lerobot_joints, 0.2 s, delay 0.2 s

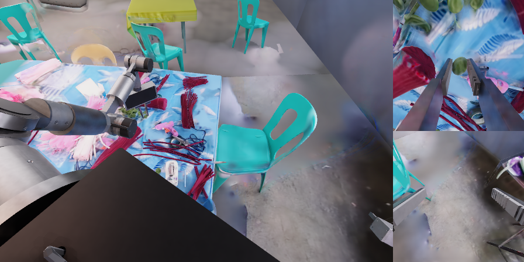R joints 113 -77 -87 -77 16 54 -8, 651 -393 70, 73 0 -68, 0 -100 0, 92. L joints -125 -71 76 -61 -5 97 -49, 538 658 76, 3 5 -100, 94 -35 1, 21. Torso joints 629. Base. Head 36 50. Camera 134 35 760, 52 38 -76, 58 -81 -1
{"right_j1.pos": 112.5, "right_j2.pos": -77.2, "right_j3.pos": -86.6, "right_j4.pos": -77.3, "right_j5.pos": 16.5, "right_j6.pos": 54.0, "right_j7.pos": -7.9, "right_grip.pos": 100, "left_j1.pos": -125.4, "left_j2.pos": -71.2, "left_j3.pos": 76.4, "left_j4.pos": -61.1, "left_j5.pos": -4.7, "left_j6.pos": 97.4, "left_j7.pos": -48.6, "left_grip.pos": 22, "t1.pos": 628.8, "forward.pos": 0.0, "left.pos": 0.0, "turn_left.pos": 0.0, "pan.pos": 35.6, "tilt.pos": 49.7}

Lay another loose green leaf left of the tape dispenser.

{"right_j1.pos": 112.5, "right_j2.pos": -77.2, "right_j3.pos": -86.6, "right_j4.pos": -77.3, "right_j5.pos": 16.5, "right_j6.pos": 54.0, "right_j7.pos": -7.9, "right_grip.pos": 100, "left_j1.pos": -115.2, "left_j2.pos": -80.4, "left_j3.pos": 77.0, "left_j4.pos": -90.8, "left_j5.pos": -1.1, "left_j6.pos": 115.2, "left_j7.pos": -47.2, "left_grip.pos": 15, "t1.pos": 628.8, "forward.pos": 0.0, "left.pos": 0.0, "turn_left.pos": 0.0, "pan.pos": 35.6, "tilt.pos": 49.7}
